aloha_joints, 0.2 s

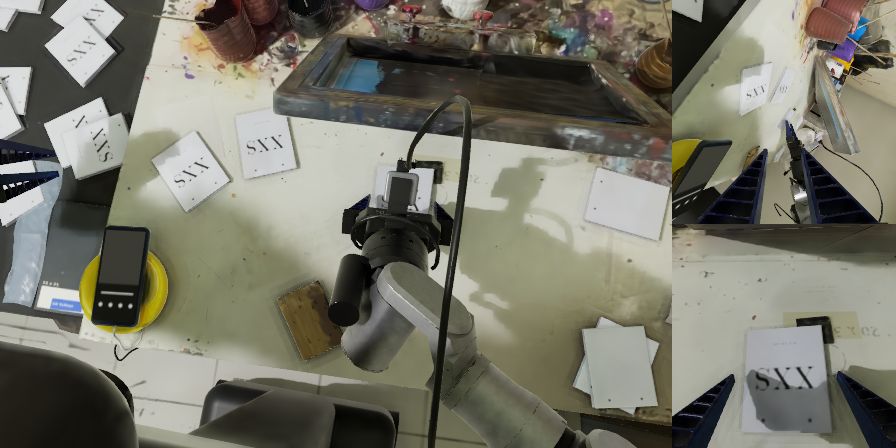R joints -18 -44 51 -113 8 62 -20, 386 -184 30, 71 2 -71, 3 -100 0, 103. L joints -47 90 -96 -81 21 -56 -62, 337 314 162, 42 -75 -50, 58 -20 79, 36. Camera 175 -177 875, 19 10 -98, 16 -98 -7
[-0.828, 1.578, -1.669, -1.412, 0.366, -0.974, -1.082, 0.35, -0.308, -0.763, 0.894, -1.977, 0.137, 1.074, -0.356, 0.99]

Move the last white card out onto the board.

[-0.828, 1.578, -1.669, -1.412, 0.366, -0.974, -1.082, 0.34, -0.302, -0.741, 0.902, -1.929, 0.162, 1.044, -0.343, 1.00]
